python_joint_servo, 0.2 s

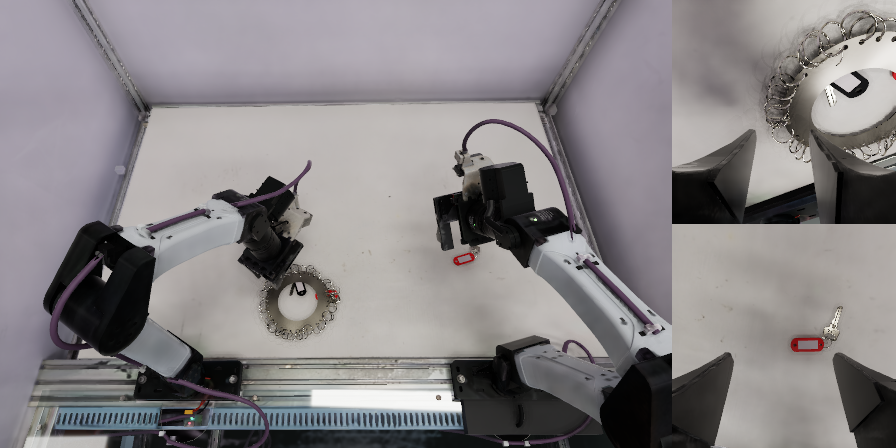R joints 15 64 45 -32 -1 0, 272 -233 130, 61 17 -78, 26 -96 0, 87. L joints -32 91 53 -44 5 2, 207 163 41, 6 -14 -99, -56 -82 8, 46. Camera -122 9 848, 49 1 -87, 0 -100 -1
right.servo_j([0.268, 1.120, 0.786, -0.564, -0.011, 0.002])
right.gripper.move(0.087)
left.servo_j([-0.562, 1.591, 0.923, -0.776, 0.085, 0.027])
left.gripper.move(0.046)

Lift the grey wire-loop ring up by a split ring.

right.servo_j([0.265, 1.121, 0.791, -0.564, -0.015, -0.002])
right.gripper.move(0.088)
left.servo_j([-0.562, 1.608, 0.890, -0.691, 0.072, 0.011])
left.gripper.move(0.044)
